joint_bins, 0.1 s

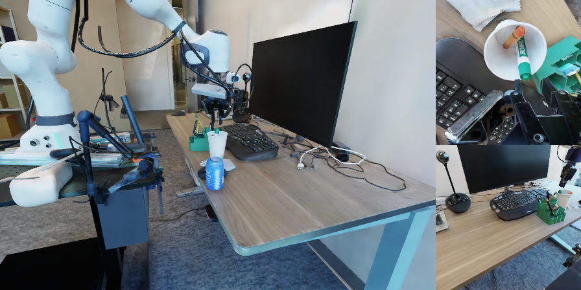R joints -20 25 9 -112 13 138 -72, 617 -86 153, 7 22 -97, -77 63 9, 32. Camera 364 -967 372, 27 90 -34, 96 -28 1

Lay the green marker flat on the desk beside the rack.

122 131 132 129 135 128 117 94
